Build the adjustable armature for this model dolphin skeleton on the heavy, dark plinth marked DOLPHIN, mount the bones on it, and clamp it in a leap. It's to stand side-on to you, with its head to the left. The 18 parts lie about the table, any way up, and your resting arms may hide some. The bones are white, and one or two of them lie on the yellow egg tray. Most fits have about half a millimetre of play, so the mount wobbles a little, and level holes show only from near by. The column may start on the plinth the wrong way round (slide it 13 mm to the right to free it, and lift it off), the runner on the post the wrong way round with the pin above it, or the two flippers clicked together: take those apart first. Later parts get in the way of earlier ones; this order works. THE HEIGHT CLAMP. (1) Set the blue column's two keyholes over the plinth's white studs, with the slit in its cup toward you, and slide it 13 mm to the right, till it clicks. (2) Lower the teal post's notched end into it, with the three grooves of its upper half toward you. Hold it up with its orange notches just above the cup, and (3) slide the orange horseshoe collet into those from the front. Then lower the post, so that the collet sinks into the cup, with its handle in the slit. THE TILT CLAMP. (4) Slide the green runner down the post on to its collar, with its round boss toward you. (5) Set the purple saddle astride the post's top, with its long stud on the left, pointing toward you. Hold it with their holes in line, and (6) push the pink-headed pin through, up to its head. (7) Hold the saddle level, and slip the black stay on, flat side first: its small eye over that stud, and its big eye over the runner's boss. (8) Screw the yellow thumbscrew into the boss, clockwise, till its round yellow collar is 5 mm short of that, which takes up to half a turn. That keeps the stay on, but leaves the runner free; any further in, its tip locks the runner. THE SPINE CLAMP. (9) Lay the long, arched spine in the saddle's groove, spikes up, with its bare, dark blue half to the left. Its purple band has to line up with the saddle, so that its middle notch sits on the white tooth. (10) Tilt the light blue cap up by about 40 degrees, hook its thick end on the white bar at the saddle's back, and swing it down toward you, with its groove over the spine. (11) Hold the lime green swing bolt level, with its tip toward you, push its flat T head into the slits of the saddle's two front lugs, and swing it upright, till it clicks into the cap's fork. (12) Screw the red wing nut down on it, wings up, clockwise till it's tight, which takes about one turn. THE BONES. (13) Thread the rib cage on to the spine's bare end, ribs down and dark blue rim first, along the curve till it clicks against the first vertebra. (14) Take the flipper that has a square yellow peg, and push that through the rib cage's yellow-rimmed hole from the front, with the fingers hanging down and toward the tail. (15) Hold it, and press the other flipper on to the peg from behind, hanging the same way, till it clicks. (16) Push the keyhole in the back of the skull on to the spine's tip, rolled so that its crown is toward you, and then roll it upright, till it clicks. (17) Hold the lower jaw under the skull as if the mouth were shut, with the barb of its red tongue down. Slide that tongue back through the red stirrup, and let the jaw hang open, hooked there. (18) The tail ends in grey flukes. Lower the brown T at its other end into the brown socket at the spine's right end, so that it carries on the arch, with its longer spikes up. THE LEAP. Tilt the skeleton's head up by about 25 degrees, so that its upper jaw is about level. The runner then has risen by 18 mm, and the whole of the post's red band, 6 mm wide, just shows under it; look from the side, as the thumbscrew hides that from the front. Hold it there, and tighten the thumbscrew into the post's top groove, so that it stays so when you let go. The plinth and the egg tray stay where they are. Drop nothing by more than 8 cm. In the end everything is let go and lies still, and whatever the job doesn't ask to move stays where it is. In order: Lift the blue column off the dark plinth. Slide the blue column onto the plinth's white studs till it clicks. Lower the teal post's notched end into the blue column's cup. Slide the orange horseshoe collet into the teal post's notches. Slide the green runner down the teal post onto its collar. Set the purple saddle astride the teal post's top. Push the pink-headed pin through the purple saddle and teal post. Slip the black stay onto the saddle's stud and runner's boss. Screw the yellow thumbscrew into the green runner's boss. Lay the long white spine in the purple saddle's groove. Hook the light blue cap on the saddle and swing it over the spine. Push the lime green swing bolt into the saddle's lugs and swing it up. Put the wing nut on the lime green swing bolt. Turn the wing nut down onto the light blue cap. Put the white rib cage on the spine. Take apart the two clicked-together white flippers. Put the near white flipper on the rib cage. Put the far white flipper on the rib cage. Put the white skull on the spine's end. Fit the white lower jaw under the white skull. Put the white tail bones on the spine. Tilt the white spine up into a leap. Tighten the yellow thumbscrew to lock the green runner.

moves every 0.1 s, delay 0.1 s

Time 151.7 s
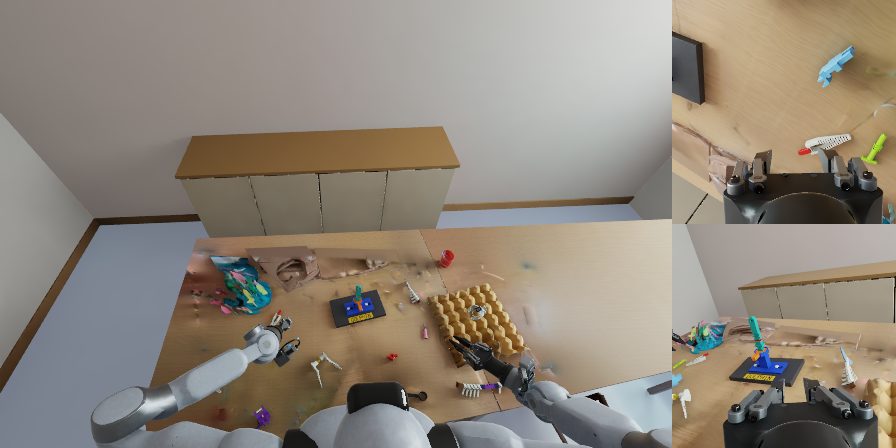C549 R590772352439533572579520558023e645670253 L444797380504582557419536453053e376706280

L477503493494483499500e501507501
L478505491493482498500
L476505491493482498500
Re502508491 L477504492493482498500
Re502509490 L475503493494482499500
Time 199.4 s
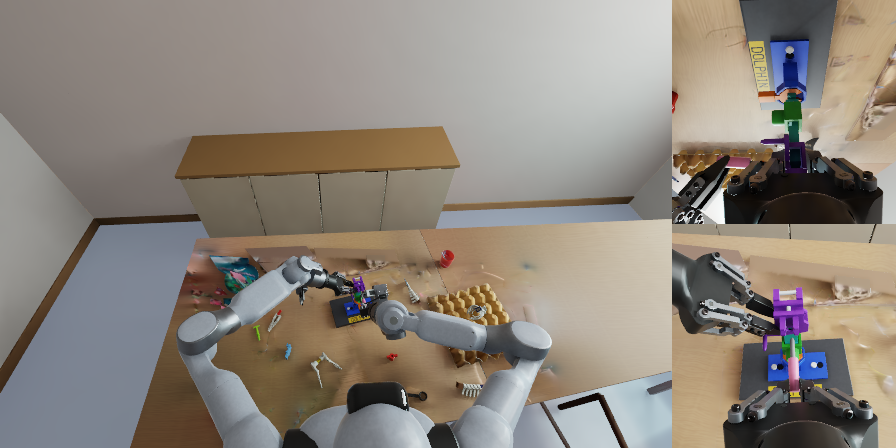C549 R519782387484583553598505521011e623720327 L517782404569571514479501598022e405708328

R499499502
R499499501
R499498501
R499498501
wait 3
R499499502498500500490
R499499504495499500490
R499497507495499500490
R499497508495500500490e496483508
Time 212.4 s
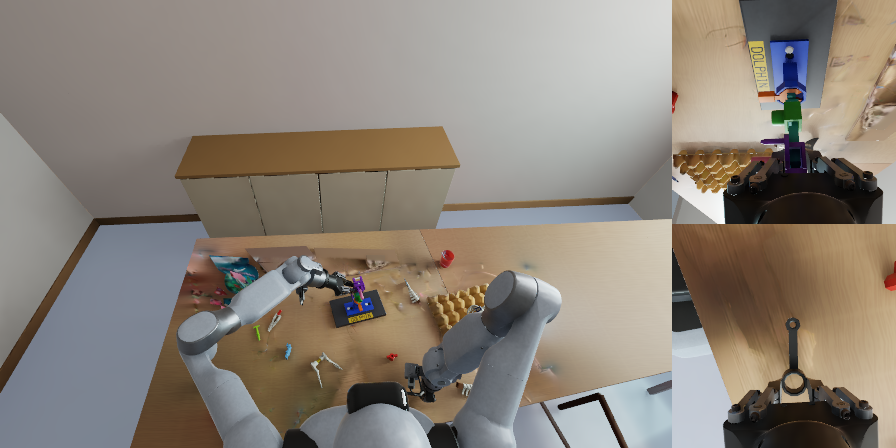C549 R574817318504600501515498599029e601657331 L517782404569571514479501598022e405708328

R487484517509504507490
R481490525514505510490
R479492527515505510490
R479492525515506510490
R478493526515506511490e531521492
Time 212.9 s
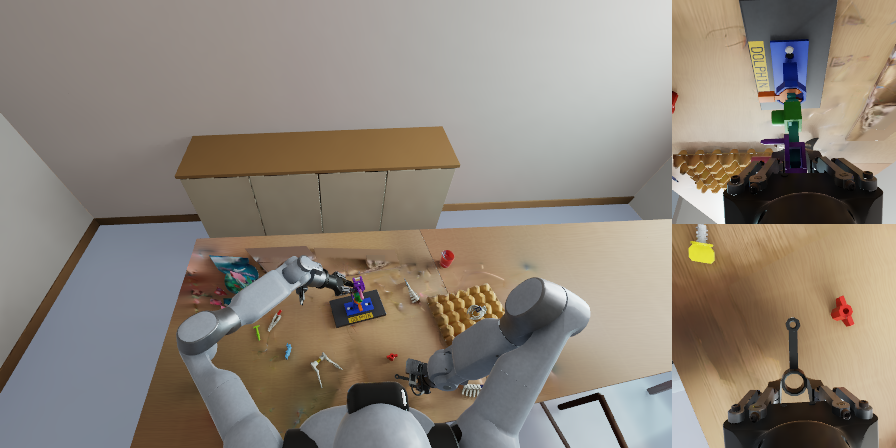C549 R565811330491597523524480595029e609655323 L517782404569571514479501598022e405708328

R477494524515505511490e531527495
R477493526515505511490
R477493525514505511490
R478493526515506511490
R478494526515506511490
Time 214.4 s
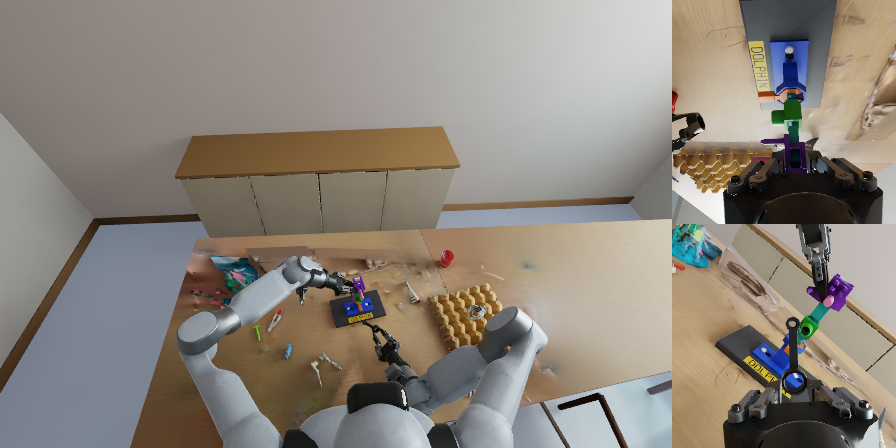C549 R530801375468531590570444544029e618712333 L517782404569571514479501598022e405708328

R480493528515505510490e490550494
R483495525513505509490e496549487
R492499519509505507490
R493498517506503504490
R495499516504502502490e504519488
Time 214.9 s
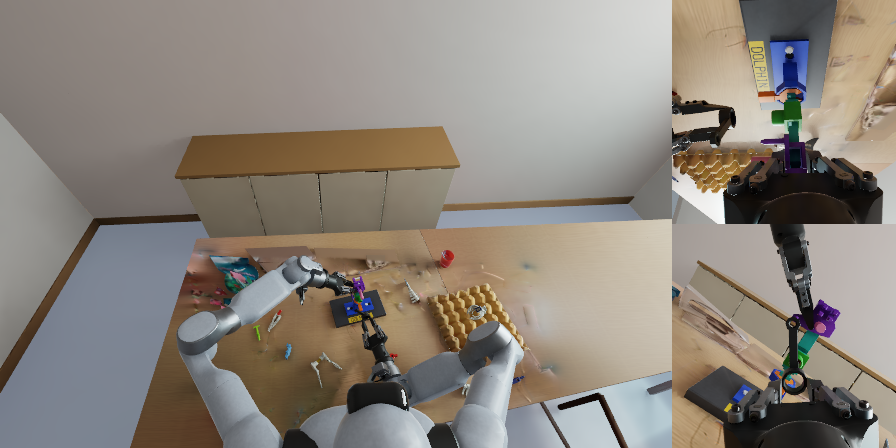C549 R521798388473506596581448526029e612732332 L517782404569571514479501598022e405708328

R496498515503501502490e510520483
R500501512
R499498510501501501490
R498498508502501501490e504512490
R497499507e506516486
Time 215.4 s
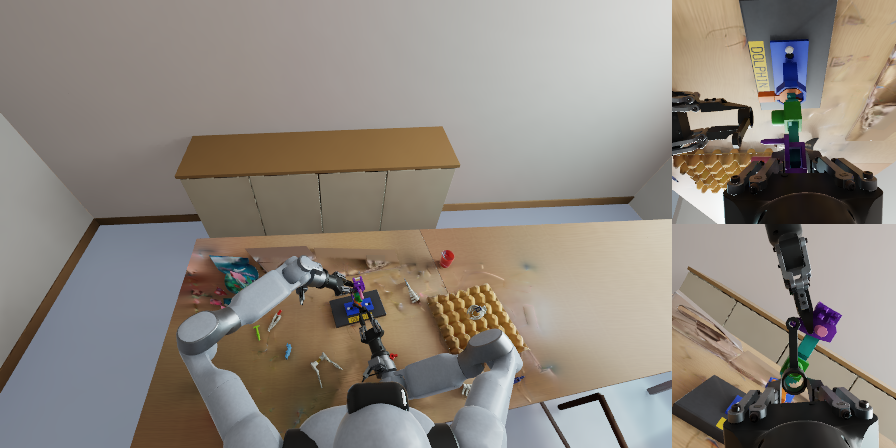C549 R518797394474501596583449523029e613738328 L517782404569571514479501598022e405708328

R501502507
R500499507
R499499506501501500490
R498499505e503512490
R500499503e505511489
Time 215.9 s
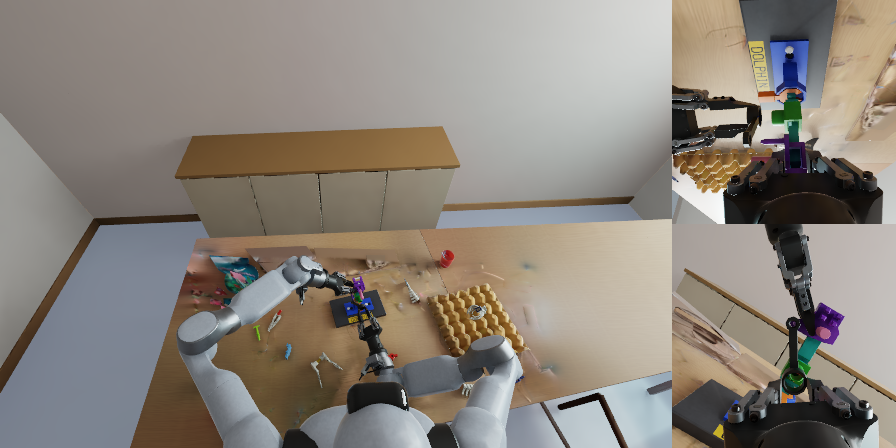C549 R517797396474500597583449522029e614741325 L517782404569571514479501598022e405708328

R504501501
hold
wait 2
L500500500500500499490
L500500500501500497490
hold
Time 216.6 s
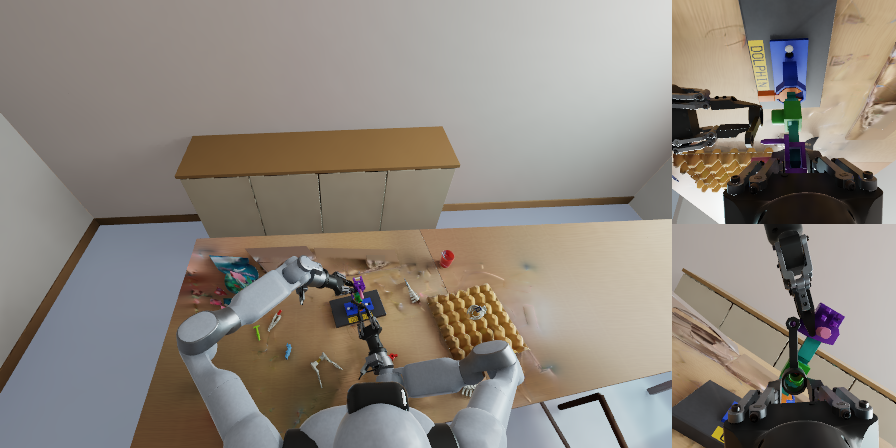C549 R518797397475500597583449521029e615744323 L517782404570570514480500598022e405708327

hold
hold
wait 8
R500499503
R500499505499501500490
R500499506498502500490
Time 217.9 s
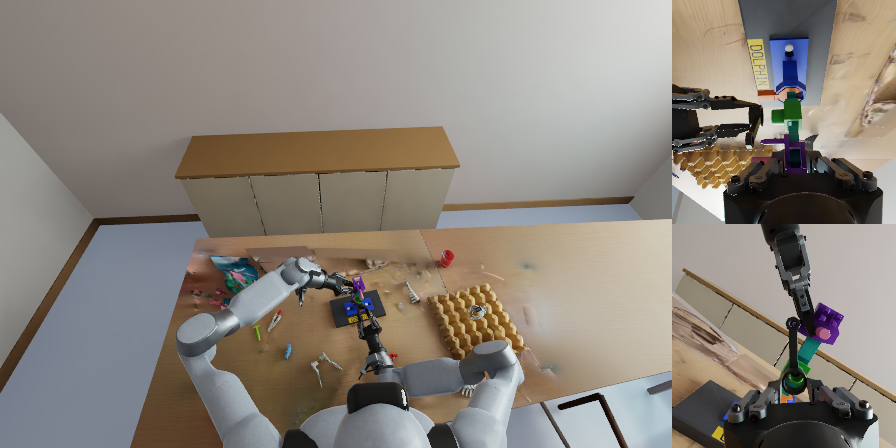C549 R518798397475500597583449522029e615744323 L517782404571569515479500598022e404709327

R499498503e502506494
R498497501e502506494
hold
hold
hold
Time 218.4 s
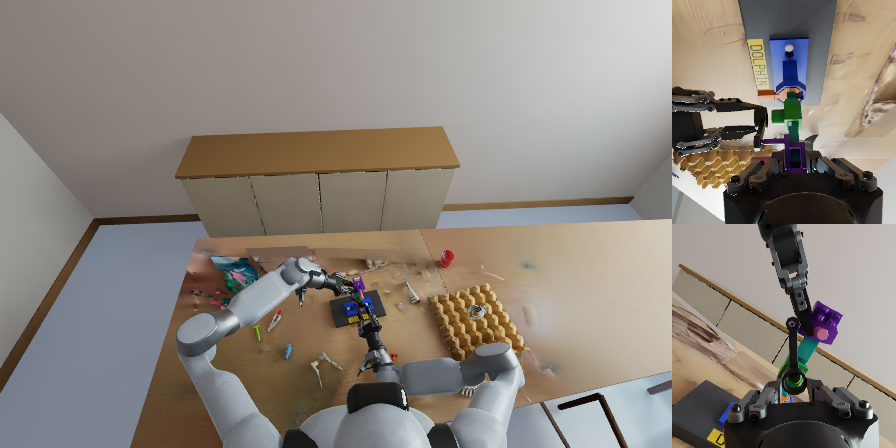C549 R518797398476502597583449521029e616745321 L517782404571569515479500598022e404709327

hold
R499500502
R498500504
R498500505
R498499506e500507495
R498499505e501508493
R499499505
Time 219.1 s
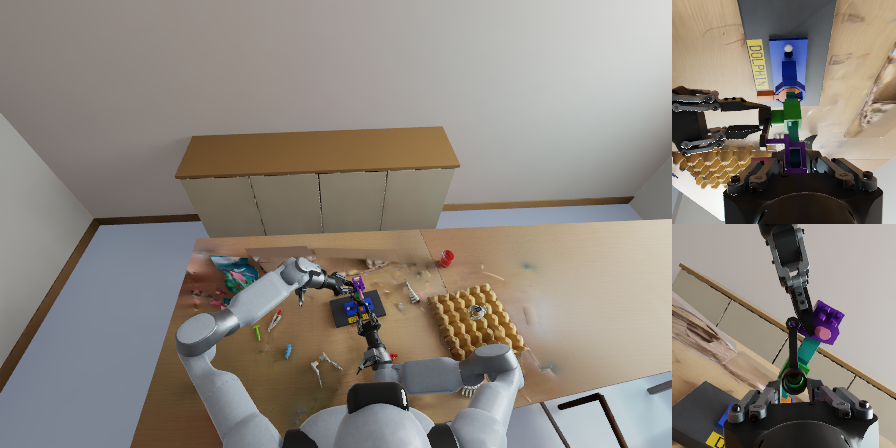C549 R517797400476502597583449521029e616746321 L517782405571569515479500598022e404709327

R499499506
R498499506
R498500505
R498499505e499506496
R498499506e499506496
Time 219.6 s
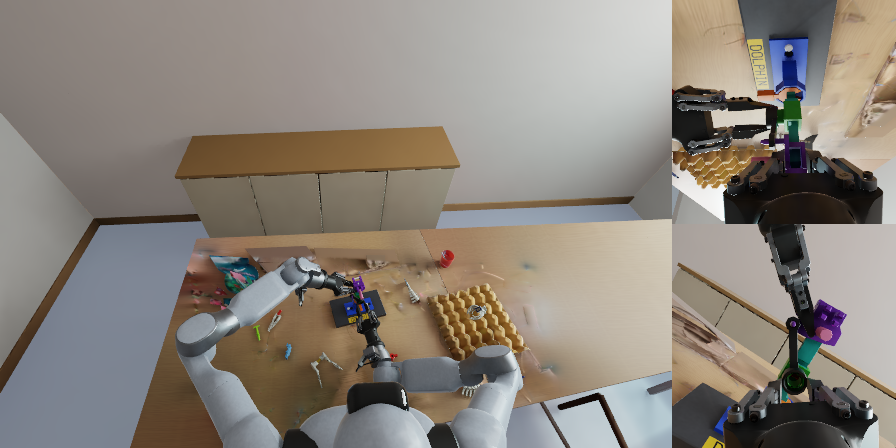C549 R517797403477502597583449521029e615747320 L517782404571569515479500598022e404709327

R499499506
R499499505
R499499503
hold
R499499501
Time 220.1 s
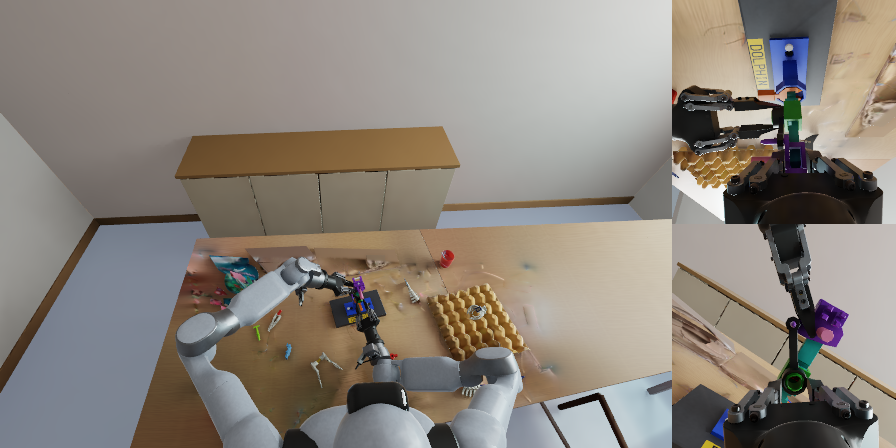C549 R516797404476502597583449521029e615748319 L517782404571569515479500598022e404709327

R499500500
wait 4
R499500500500500501514 L500500500500500500514
R499500500500500501510 L500500500500500500510
R499499500500500500509 L500500500500500500508
R500500500
hold
hold
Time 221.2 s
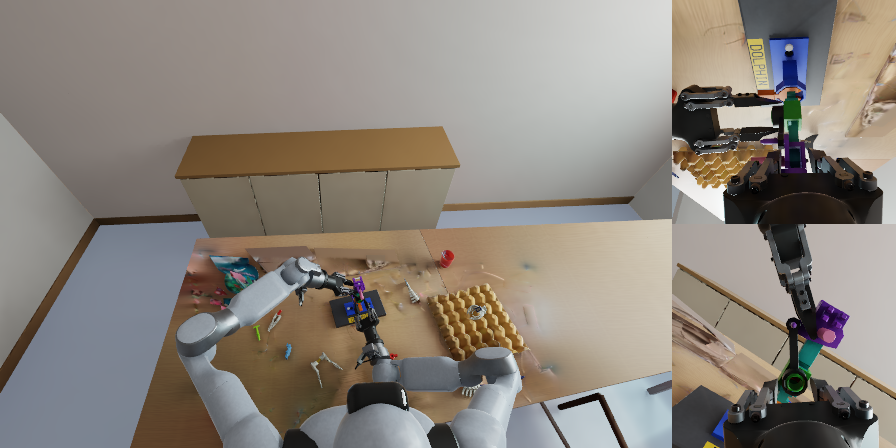C549 R516797404476502597584449521038e616748319 L517782404571569515479500598031e404709326

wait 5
R503500490 L492492498
R506500479 L484485496
R508502472 L479481495500500501525
R507502471500499499500e513508480 L481481492500501501525
R510499474503497497483e518503478 L490491480500503502517
R515499477505495495483 L497501469499505504500
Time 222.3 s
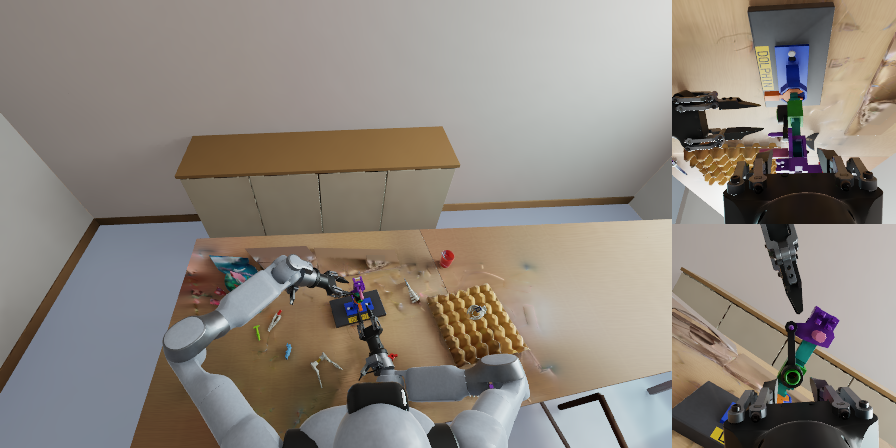C549 R519796394475500597583448521036e620748314 L510776401570570513481501598053e399706322

R516498480505495494488 L503507464498507504500
R515498479505494493500 L502507465499507504500
R515495479506493493500 L501510465499506504500
R517497479506493493500e523486479 L502511463499507504500
R511499487503496496500e515494483 L501507478499504503500
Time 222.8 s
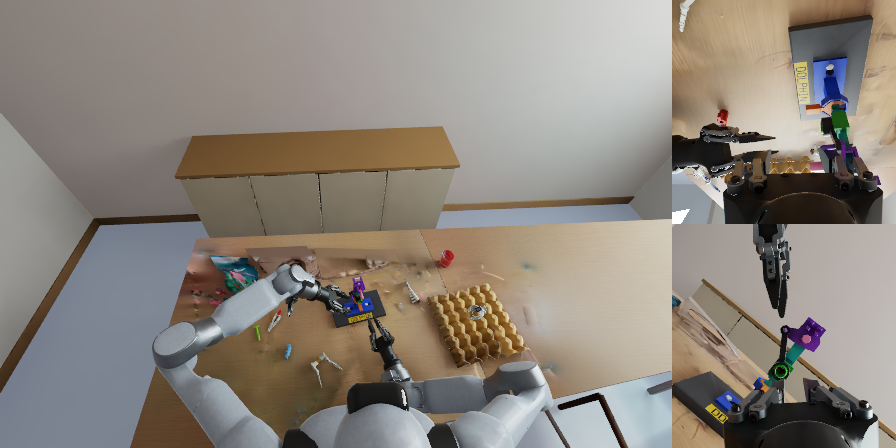C549 R527793384464493593574437523022e630743307 L510779383566575504492502600055e395704318

R512500488503496496500 L500507478499504503500
R512494483506494494500 L500510472500505503500
R518498480506494492500 L501513464499507503500
R510499487503496496500 L500509477499504502500
R511499487503496496500 L500509477500504502500
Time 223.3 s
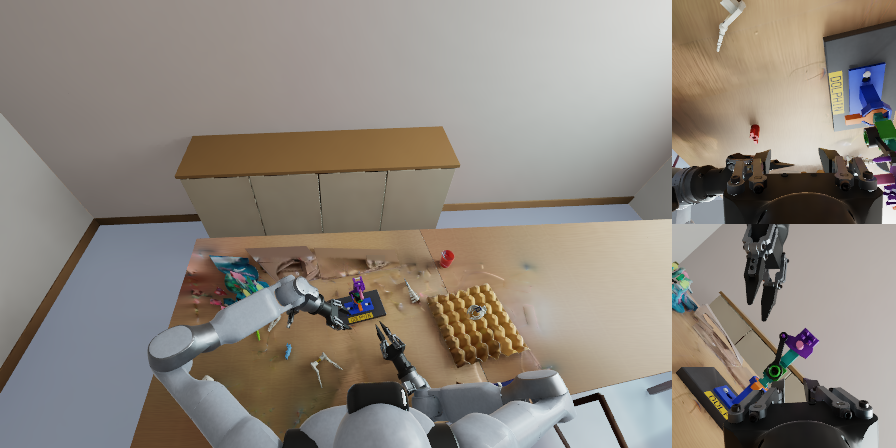C549 R533791376455489589565428524022e637736300 L510784370562578498501503600055e393703316

R512495482506493494500 L499512471500505503500
R518497480506493492500 L501514463499506503500
R512500489504496495500e510490486 L500509477499504502500
R511499488504496496500e509491485 L500509477499504501500
R513497483505495494500 L499511472500505502500
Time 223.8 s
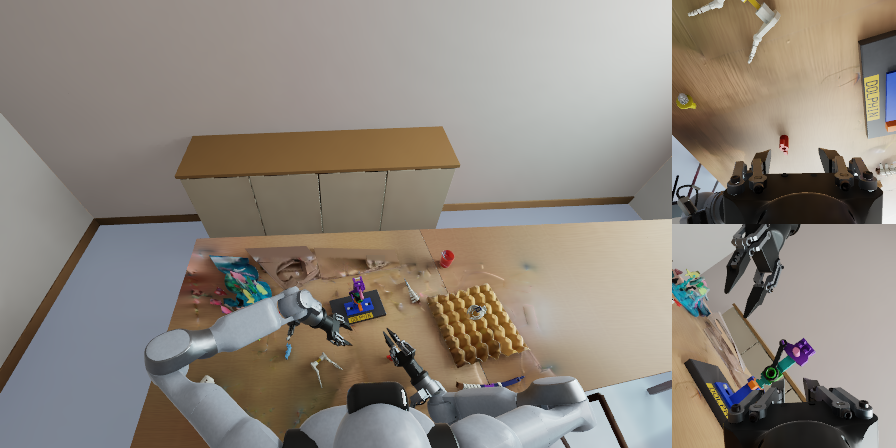C549 R539789369446485583556421523022e643730294 L509789357559580493508503600055e392704314

R519498481506494492500 L500514463500507502500
R511499487503496496500 L500508476500504501500
R512499489503497495500 L500509476500504501500
R513496483506494494500 L500511472500505502500
R518497480507493493500 L501514463499506502500
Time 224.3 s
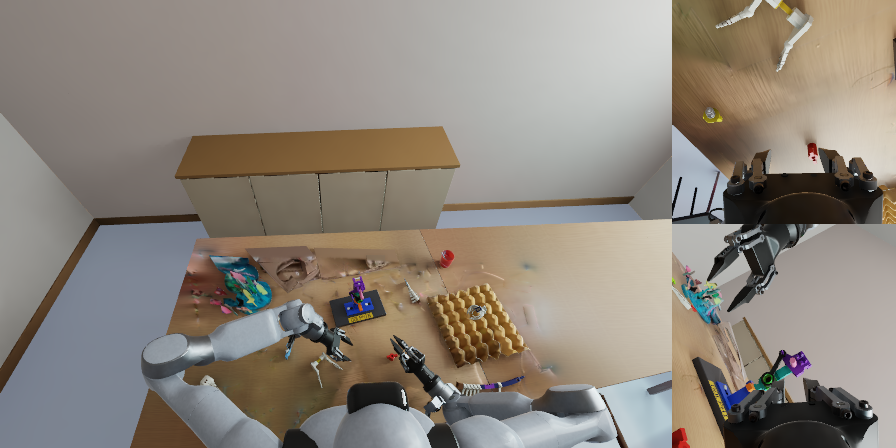C549 R545787361437484576546414520022e647723287 L509794344556582488517503598055e390704312

R513499489504496495500 L500509477500504501500
R513499489503497495500 L499510476500504501500
R513496482505494494500 L500512472501505501500
R518496479506494493500 L501515463500507501500
R513498489504497496500 L500509476499504500500
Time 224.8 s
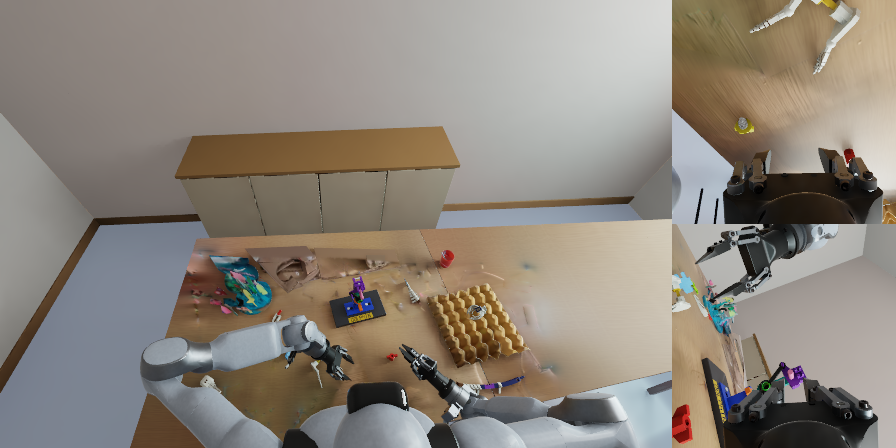C549 R551784352428484567535408515022e650716281 L509800330553584484526502597055e389706310

R505501497 L500510478499503500500
L500515475501504500500
L501517468500506500500
L500512476500504500500
L503511485
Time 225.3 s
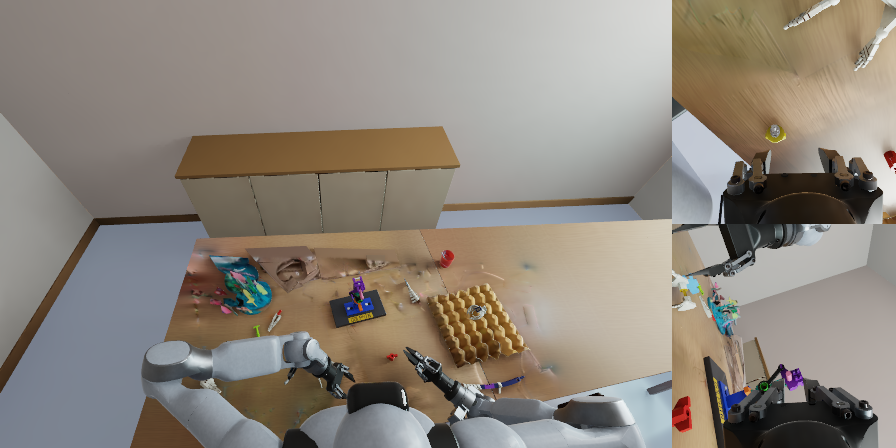C549 R554784351426484566533407514022e651713279 L509806318551584480533502594055e389708310

L505512489500502500500
L505513489
L504511493
L502509495
L502507496
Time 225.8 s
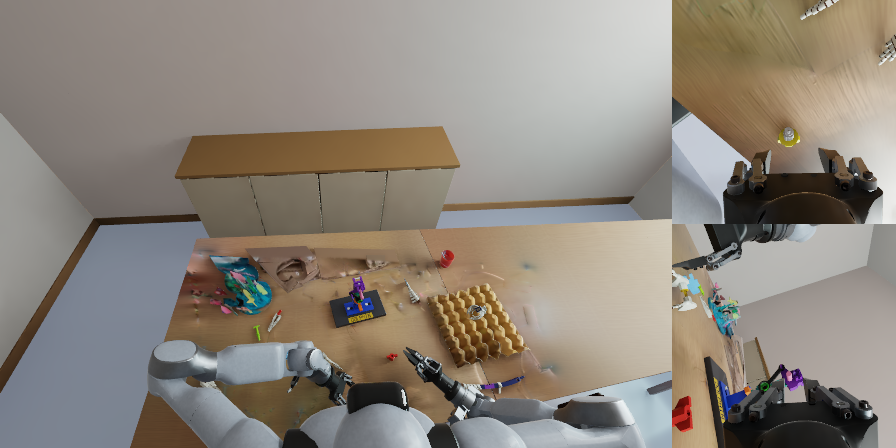C549 R554784351426484566533407514022e651713279 L511812312551584479536502593055e390711312

L501506497500501501500
L501506497
L501506498
L501506498
L501506498
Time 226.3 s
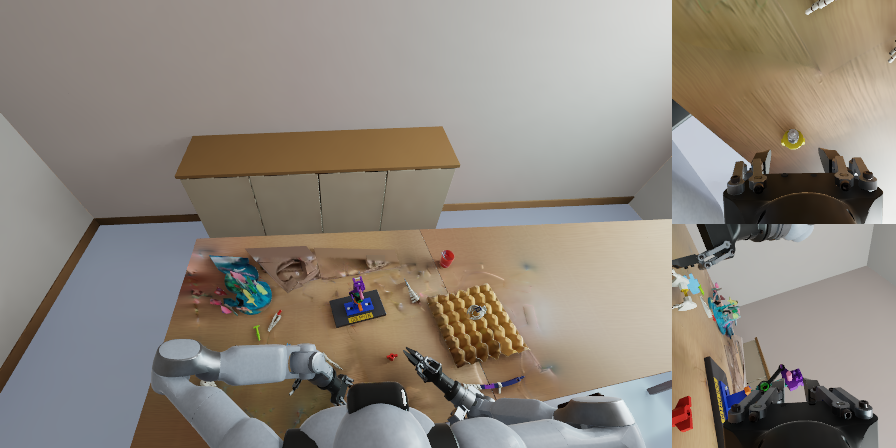C549 R554784351426484566533407514022e651713279 L512814311550584479537502593055e392713313

L500504499
L499502500
L499501501
L499501501
hold
L504508500500500499500
L509513498
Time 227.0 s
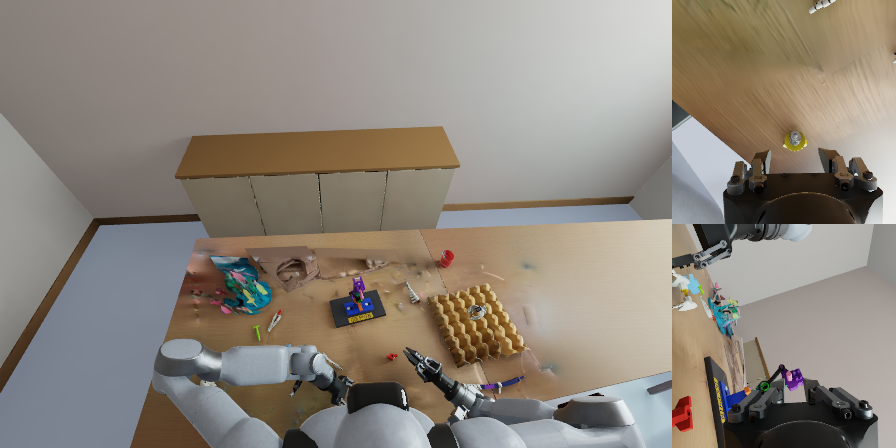C549 R554784351426484566533407514022e651713279 L512815311550584479537502593055e392714313

L507511496500500499500
L506509497
L506509498
L506508497
L504505498
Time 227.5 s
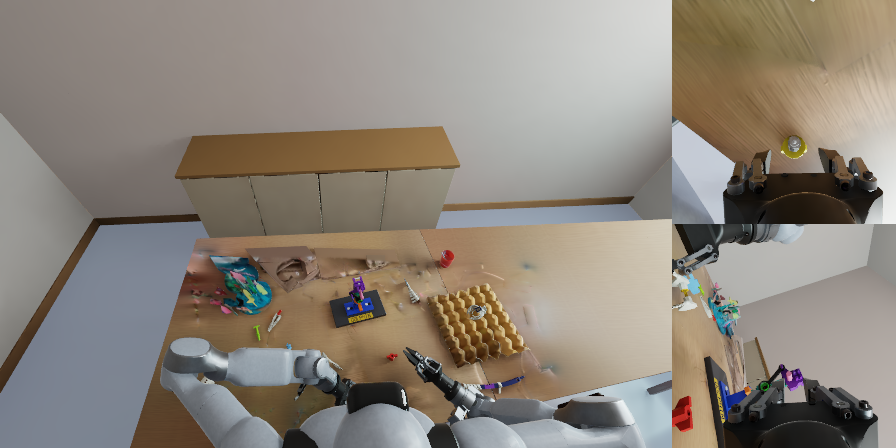C549 R554784351426484566533407514022e651713279 L516820310551583479536501593055e395717316

L503504499
L503505499
L503505499e505498506
L503505498e505498507
L504505499
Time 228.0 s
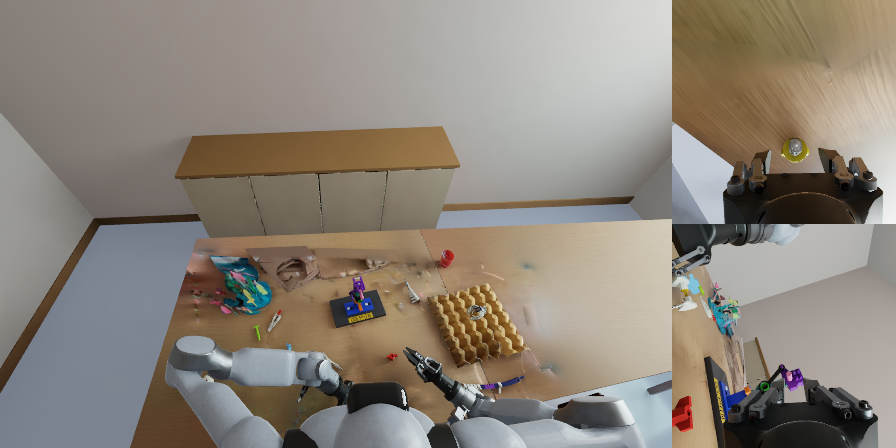C549 R554784351426484566533407514022e651713279 L517823309551583479536501593055e397719318

L503503499
L502501499499500499460
L501500500500500499460
L500500500500500500460
L500500499500500500469
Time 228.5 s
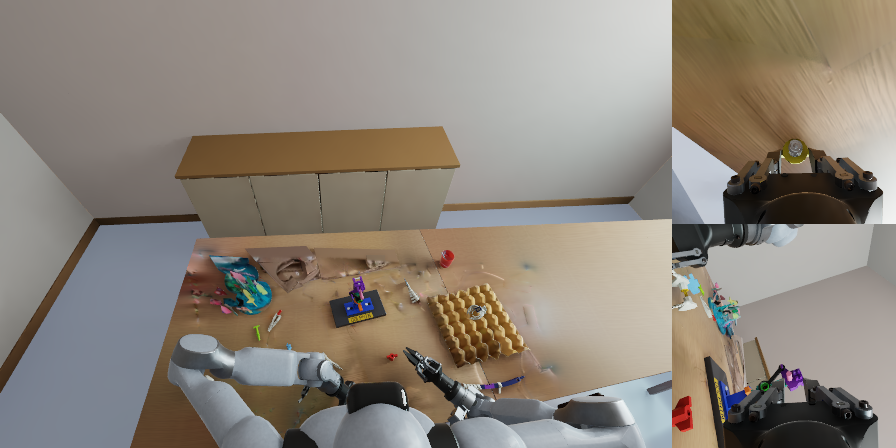C549 R554784351426484566533407514022e651713279 L518824309552583479537501593031e398719319

L500500499500500500469
L500500499500500500469
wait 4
L500489500
L499479500
L502471505
L504471508500501499490
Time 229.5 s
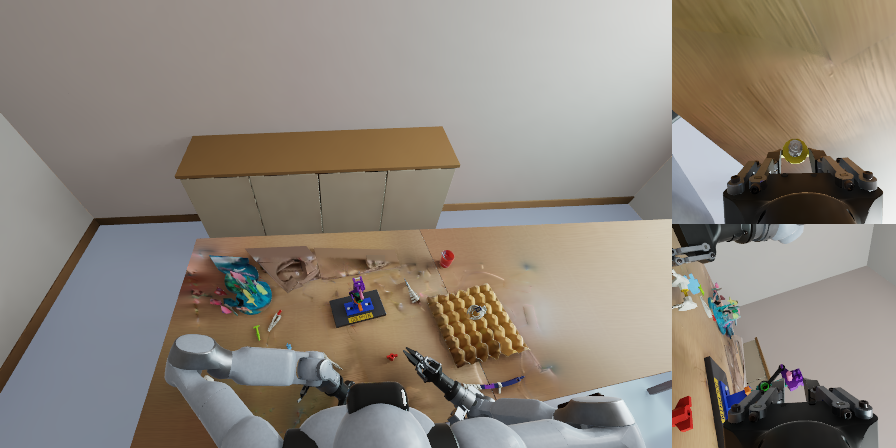C549 R554784351426484566533407514022e651713279 L518818308551583479536502593031e397716318

L507474519498501498490
L509477529496501498490
L510481535497500498490
L510481535498500498490
L510481534497500498490
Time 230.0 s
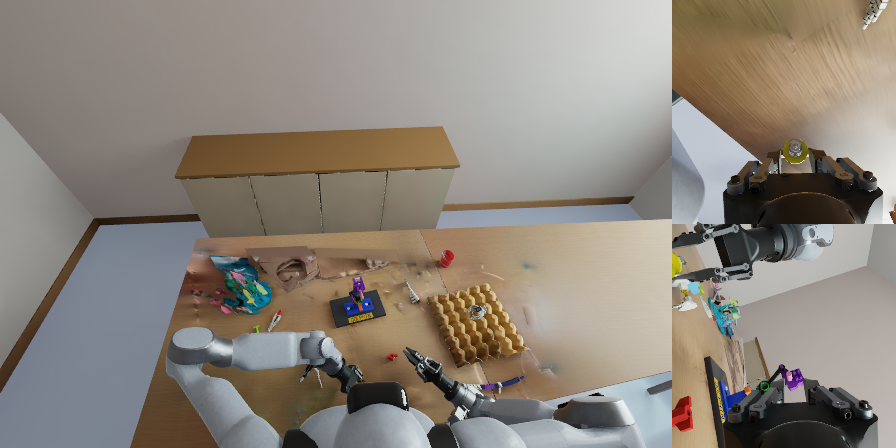C549 R554784351426484566533407514022e651713279 L521808317553580472538507592031e399712321

L511481535497500498490
L510481535497500498490
L510480535497501498490
L510480535497500498490
L511480535497500498490
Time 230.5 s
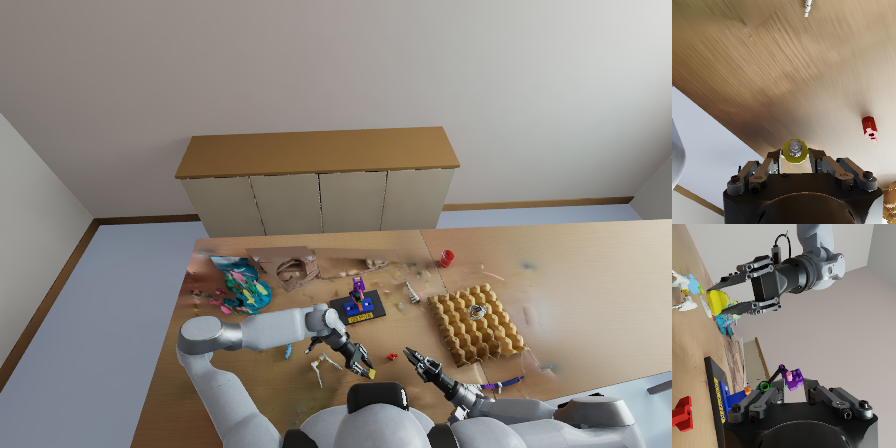C549 R554784351426484566533407514022e651713279 L526798331555576465540513591031e405709327

L510480535496500498490
L510480535497500498490e517501512
L510481536497500498490e517502512
L512480534496500497490
L511481533496500498490
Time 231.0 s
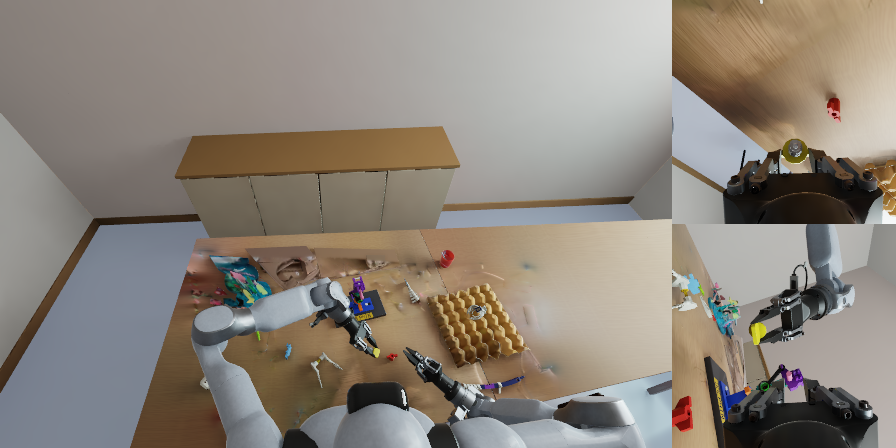C549 R554784351426484566533407514022e650714279 L530789346556572458541519589031e413708334

R490498509 L510480534497500498490
R481496516 L510480534497500498490
R478492518 L509482531497500498490
R486494512 L507487523
R488495511 L504493513
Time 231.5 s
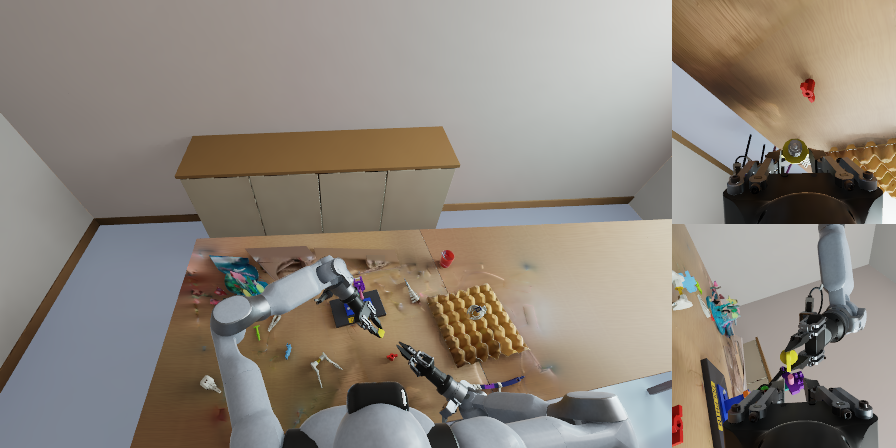C549 R548783356426484566533407514022e650716282 L535780359557567453543524587031e423707339

R488496511 L501497505
R487495510 L501498501
R490496508 L501498501e502491501
R492496507 L501498501e502490502
R494497506
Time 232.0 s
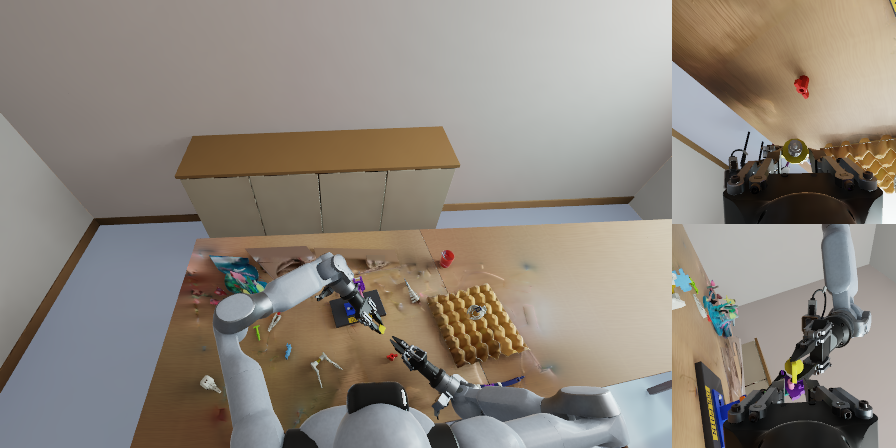C549 R543782360426484566533407514022e649718285 L535779361558566453543524587031e425706340

R495497505 L501498501
R495497505
R495497505
R495497505
R496498504
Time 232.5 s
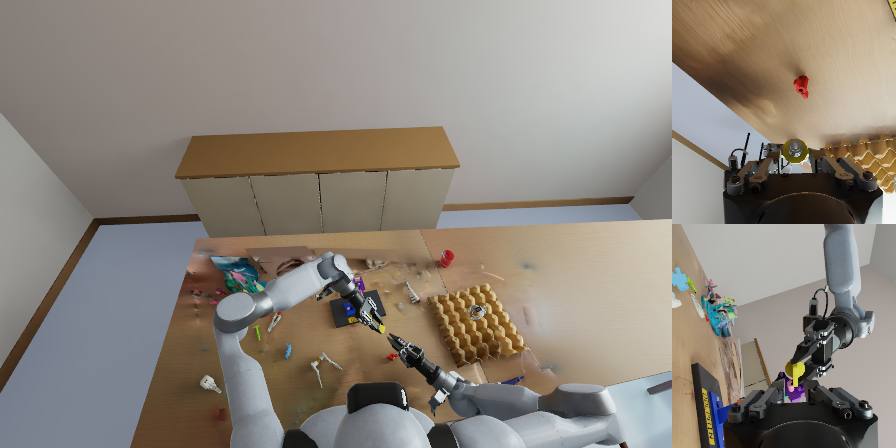C549 R540782362426484566533407514022e648719286 L535779361558567453543524587031e425704341

R498498502e501502496 Le502493501
R499499501e501501495 Le502493501
hold
hold
hold
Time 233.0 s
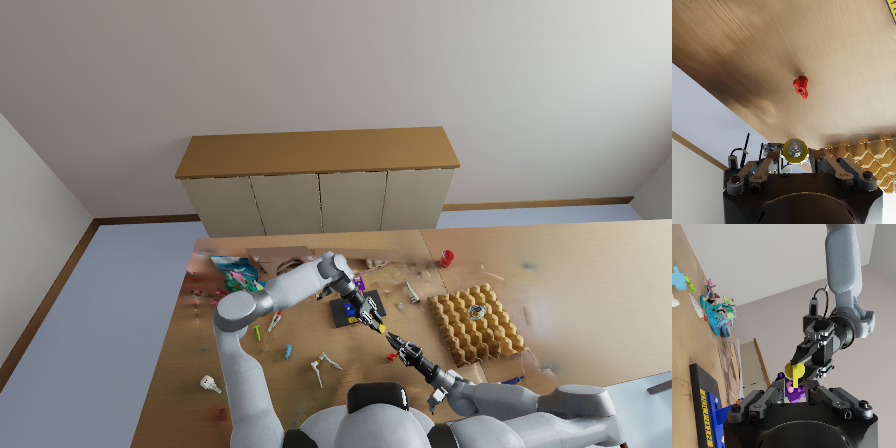C549 R539782363426484566533407514022e648720286 L535779361558567453543524587031e426703341

hold
hold
hold
R495497505
R490496508501500501500
R489494509
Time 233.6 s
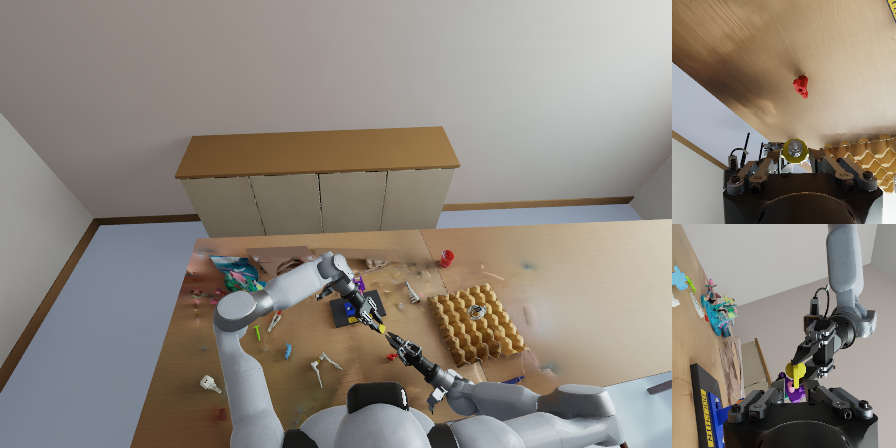C549 R538781364426484566533407514022e648720286 L535779361558567453543524587031e426703341

R493497507
R495498507
R494499506
R495498506
R496498505501501500500
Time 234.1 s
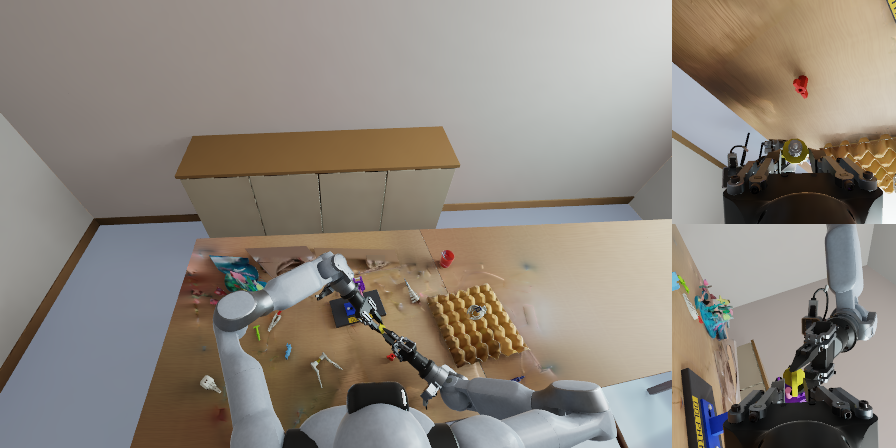C549 R534780367426483565534407513022e647722289 L535779361558567453543524587031e426703341

R496498505
R495499505
R496499504
R498499503500500500478
R499499502500500500478
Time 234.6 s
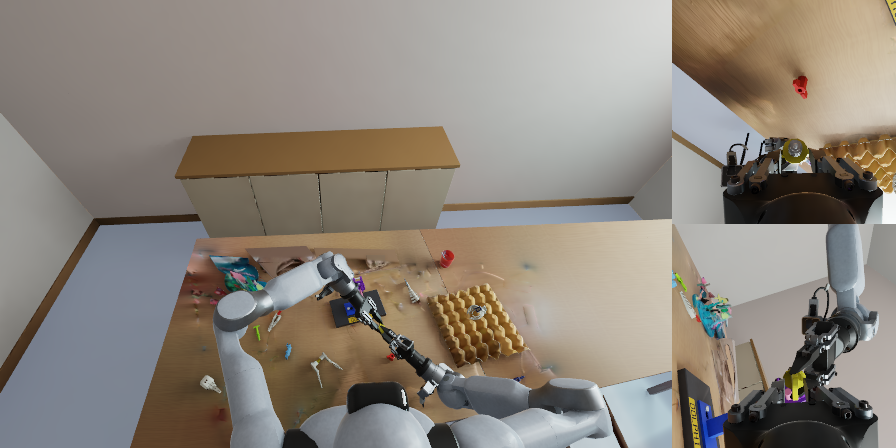C549 R533780368427482566534407513017e646723290 L535779362558567453543524587031e426703341

R499499501500500500487
R499499501500500500495
R499499501501500500495
R500499501501500500495
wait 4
L500500499499500500514
L500500499499500500512
L500501499500500500511
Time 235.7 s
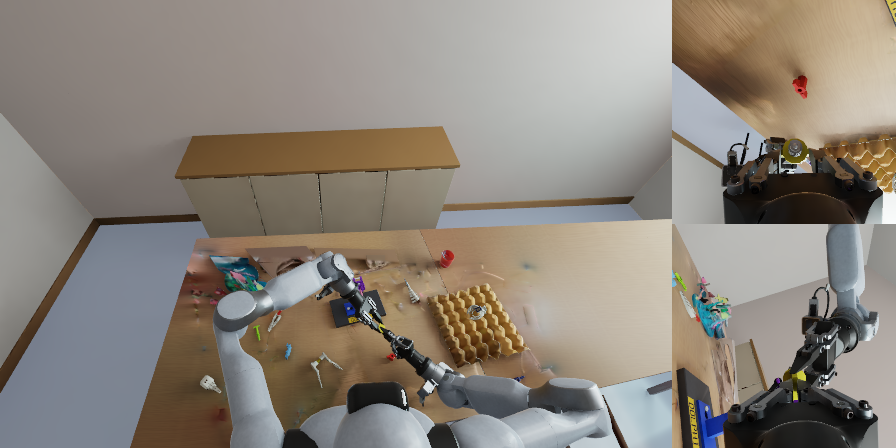C549 R533779369427482566534407512005e646723291 L535779361558566453543524587036e426703341

L499502502
L499501502
L499501502
L499501502
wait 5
L493492505
L486484510
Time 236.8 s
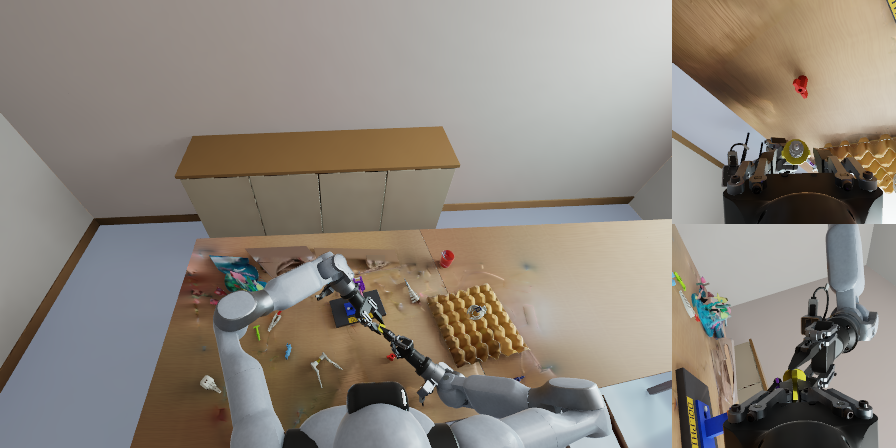C549 R533779369427482566534407512006e646723291 L535779361558567453543524587043e425702341

L482479515
L482479514
R497503503496504503495 L476484506503496498500
R495506507492508505495 L469487499505493496500
R491505505492508506495 L469490492505494496500e458487473
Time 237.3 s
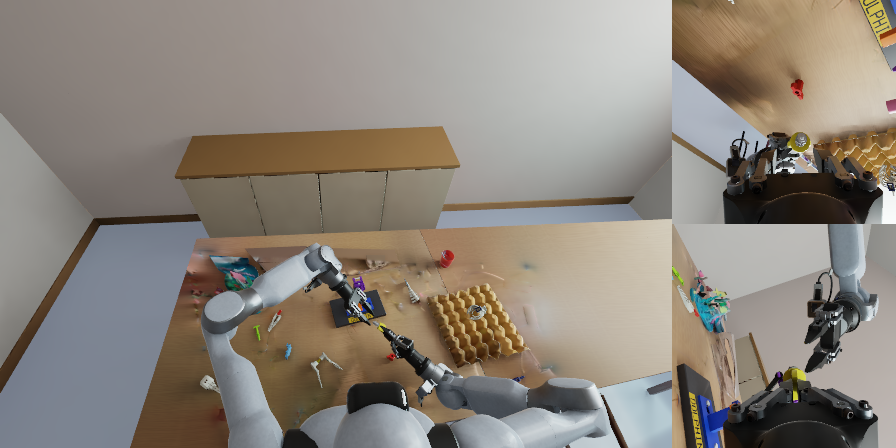C549 R533781370430483570536408514006e645724291 L524771367561567457539521590043e418698336

R493504506493507505495 L472491489505494497500e461488470
R493504506493507505495 L469492487506494497500
R493504506493508506495 L466493487506493496500
R493501503496505504495 L480494489503496497500
R493502503496505504495 L480494490503496498500
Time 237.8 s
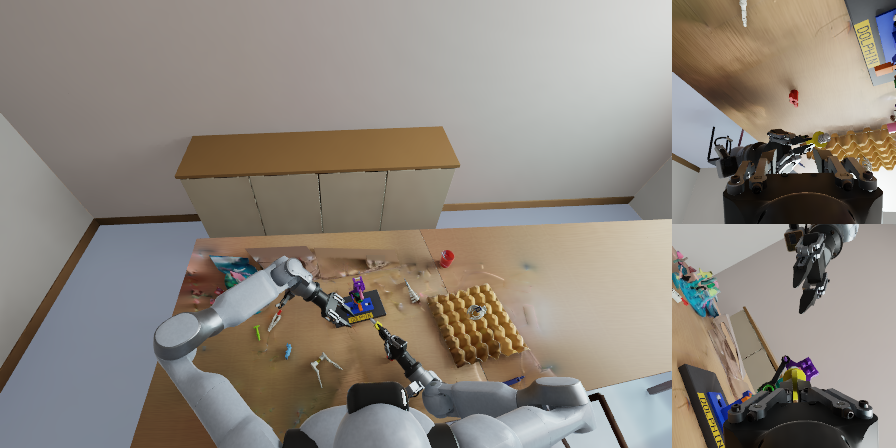C549 R531785373442488581546414520006e642731294 L509768364570566472528510595043e397696319

R495504507494507505495 L474493490506494497500
R492504506493507506495 L465492490507492496500
R495501504496505504495 L480495490504496497500
R494501504496505504495 L481494491503496497500
R495504506494507505495 L474493490505494497500
